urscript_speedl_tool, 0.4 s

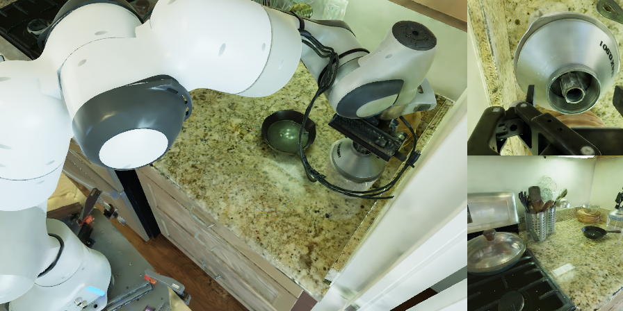R 307 688 501, 8 99 11, -74 -1 67, 81. Camera 852, 0 83 56, 100 0 0

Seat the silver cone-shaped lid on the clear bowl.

speedl(in_tool([-0.005, 0.033, -0.139, 0.00, 0.00, 0.00]), a=5)
rq_move(0)
